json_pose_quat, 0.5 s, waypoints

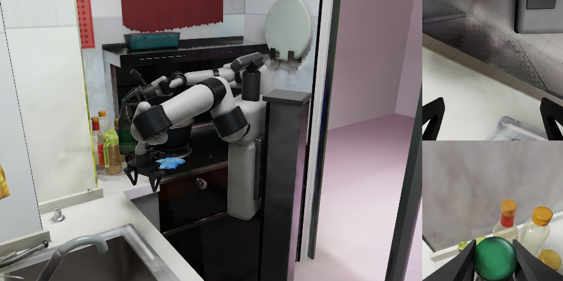R 613 -44 324, 69 63 -35, 67 -74 -1, 34. L 356 173 96, 4 -1 -100, -100 3 -4, 89. Base. Camera -455 1157 725, 45 -82 -34, -88 -48 0
{"right": {"position": [0.613, -0.044, 0.324], "rotation": [0.208, -0.767, -0.294, -0.531], "gripper": 0.034}, "left": {"position": [0.356, 0.173, 0.096], "rotation": [0.009, -0.697, 0.717, -0.017], "gripper": 0.089}, "base": [0.000, 0.000, 0.000]}

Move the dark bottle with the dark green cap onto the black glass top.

{"right": {"position": [0.556, -0.045, 0.328], "rotation": [0.211, -0.766, -0.286, -0.535], "gripper": 0.000}, "base": [0.000, 0.000, 0.001]}
